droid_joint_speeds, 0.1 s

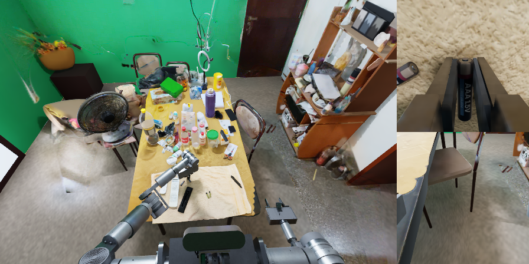R joints 60 -72 -76 -118 27 24 -6, 366 -436 72, 92 -2 -38, -2 -100 1, 80. L joints -140 -107 143 -46 -30 91 -75, 581 104 25, 0 1 -100, 43 -90 -1, 9. Camera -63 36 1266, 66 -2 -75, -5 -100 -2

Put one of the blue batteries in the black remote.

[0.00, 0.00, 0.00, 0.00, 0.00, 0.00, 0.00, 0.00, -0.14, 0.03, -0.05, -0.24, -0.08, 0.30, -0.07, 1.00]
